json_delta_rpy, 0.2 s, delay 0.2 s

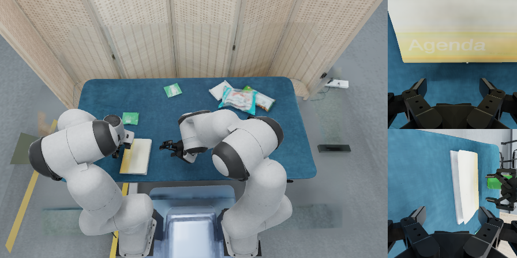R 347 123 79, 3 78 -63, 14 62 77, 80. L 380 398 35, 0 21 -98, -100 5 1, 80. Camera -106 -22 1211, 46 0 -89, 0 -100 0

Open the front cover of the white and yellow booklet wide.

{"right": {"position": {"x": -0.2, "y": 3.0, "z": -2.3}, "rotation": {"roll": 0.2, "pitch": 0.2, "yaw": -0.6}}}
